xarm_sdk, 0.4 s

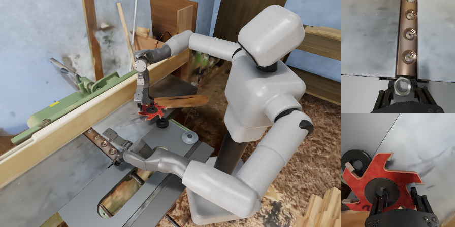R 482 -174 60, 3 23 -97, 98 -17 -1, 46. L 622 96 36, 51 -43 -74, -64 -77 0, 35. Camera 441 543 758, -9 -69 -72, -99 14 0
right.set_servo_cartesian([481.8, -173.6, 59.9, -179.6, -13.3, 80.0])
right.set_gripper_position(542)
left.set_servo_cartesian([621.7, 96.4, 35.8, 179.7, -42.1, -39.6])
left.set_gripper_position(415)

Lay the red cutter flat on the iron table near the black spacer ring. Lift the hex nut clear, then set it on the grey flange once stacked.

right.set_servo_cartesian([521.6, -163.9, 50.5, -180.4, -8.4, 80.2])
right.set_gripper_position(1)
left.set_servo_cartesian([621.5, 96.5, 35.6, 179.6, -42.1, -39.6])
left.set_gripper_position(0)
